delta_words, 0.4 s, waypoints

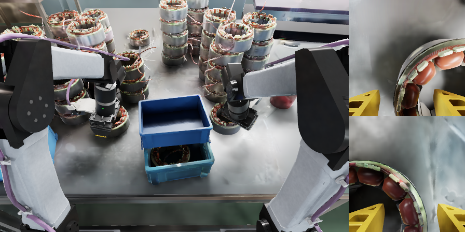R 225 508 448, 32 87 36, 74 0 -67, 47. L -238 506 416, -26 96 -1, 5 2 100, 49. Camera 556, 0 74 68, 100 1 0

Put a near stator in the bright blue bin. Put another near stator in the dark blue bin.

R down 11 near 1 ccw 1 open 1 L right 2 down 11 away 2 tipaway 0 open 1
